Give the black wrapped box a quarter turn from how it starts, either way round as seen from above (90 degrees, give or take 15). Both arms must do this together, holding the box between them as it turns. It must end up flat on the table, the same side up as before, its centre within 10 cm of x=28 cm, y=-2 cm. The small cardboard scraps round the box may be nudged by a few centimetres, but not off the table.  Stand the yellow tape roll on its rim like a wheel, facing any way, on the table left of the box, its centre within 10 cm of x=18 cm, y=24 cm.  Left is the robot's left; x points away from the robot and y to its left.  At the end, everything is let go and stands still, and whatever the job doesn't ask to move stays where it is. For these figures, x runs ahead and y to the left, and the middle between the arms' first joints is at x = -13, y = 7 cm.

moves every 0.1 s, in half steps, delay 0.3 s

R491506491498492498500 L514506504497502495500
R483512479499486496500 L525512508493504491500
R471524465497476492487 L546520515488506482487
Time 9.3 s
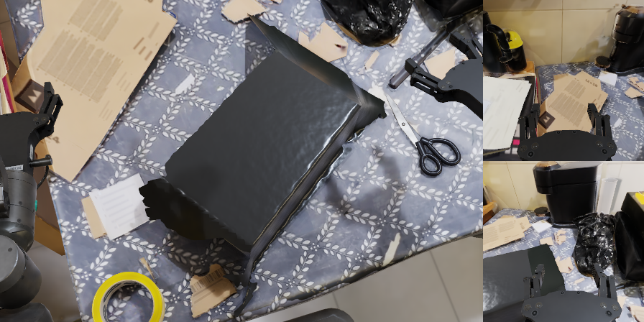C572 R565683351448527581584502554073e602706229 L425682334483527595598502517073e455708207

R460532454496466489487 L560528519485508478487
R461534452496464489484 L568526522485510478483e515494533
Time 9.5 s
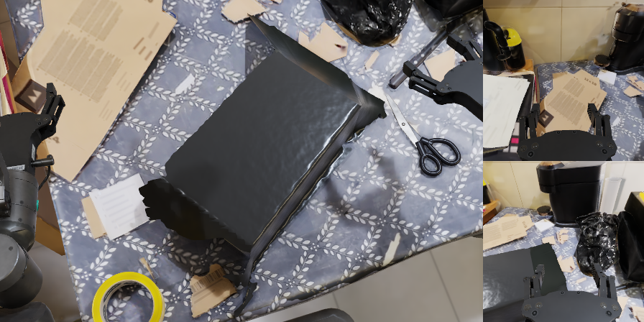C572 R563683349444528578582501558073e604705229 L427684335485530594599499516073e456708208

R463534452496466489490 L566526520485510478490e511494532
R461534452494466489486 L564526519485508478486
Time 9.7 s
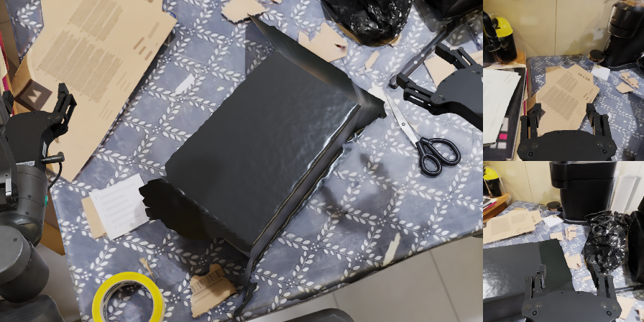C572 R559686344436531570574499568061e609703228 L433687336490536593599492514061e458708211

R459534450494464489490 L564528519485508478490
R459534450496464489486 L566526522485510476486
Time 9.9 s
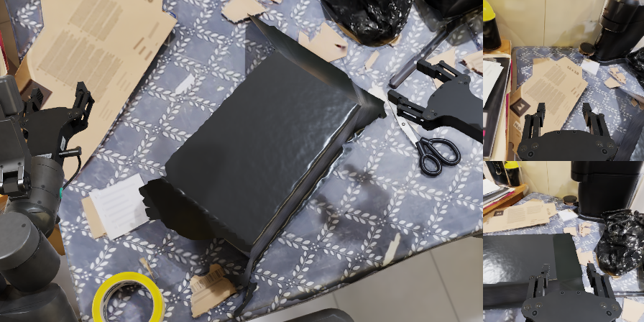C572 R554689339429535561565497576053e613701228 L440690338496542591598484511053e460707215

R461534452496466489490 L564528519485510476490e451486517
R461534452496466489486 L558534519481508481486e457486520
